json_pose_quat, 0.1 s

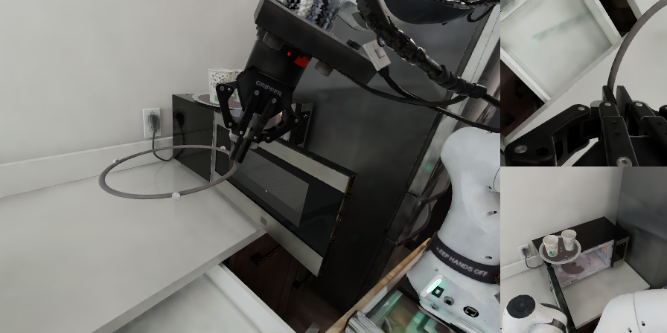R 253 464 354, 10 28 -95, 46 84 30, 9. Camera -18 664 489, 70 -58 -42, -59 -80 12
{"arm": {"position": [0.253, 0.464, 0.354], "rotation": [0.014, 0.241, 0.958, 0.152], "gripper": 0.009}}

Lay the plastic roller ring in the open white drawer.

{"arm": {"position": [0.220, 0.495, 0.345], "rotation": [0.025, 0.218, 0.967, 0.129], "gripper": 0.000}}
